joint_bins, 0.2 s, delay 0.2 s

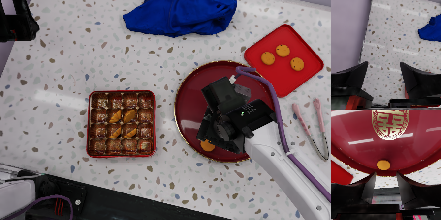R joints 38 102 72 -55 5 46, 240 -101 58, 12 -2 -99, -13 -99 0, 57. L joints 18 83 78 -41 4 4, 370 416 219, 68 15 -71, 22 -98 0, 89. Camera 145 19 735, 21 4 -98, 22 -97 1

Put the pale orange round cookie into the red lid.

129 129 124 133 128 129 167 128 128 128 128 128 128 255
